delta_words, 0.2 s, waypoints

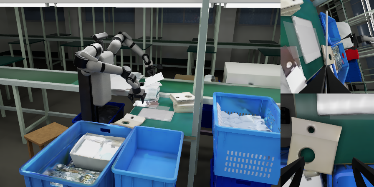R -17 642 1592, 8 95 31, 95 3 -33, 72. L 108 585 2050, 14 25 -96, -38 -88 -29, 1. Camera 812, 0 34 94, 100 0 0

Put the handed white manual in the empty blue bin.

R right 5 up 7 near 3 tipaway 3 cw 1 close 1 L left 1 down 2 near 16 tipnear 1 cw 2 tipright 3 close 1
